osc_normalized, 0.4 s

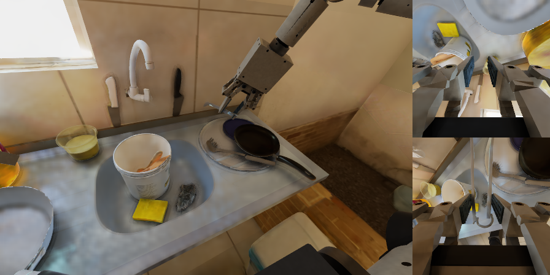R 503 -255 254, 32 25 -91, -40 -84 -37, 33. L 512 237 219, 45 -29 -85, 47 88 -5, 23. Base. Head -24 39. Camera 159 -20 484, 69 -35 -63, -39 -92 8

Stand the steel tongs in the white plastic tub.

[0.100, 0.296, 0.409, 0.481, 0.334, -0.328, 1.00, 0.000, -0.002, 0.001, 0.000, 0.000, 0.000, 0.38, 0.000, 0.000, 0.000, 0.000, 0.000]
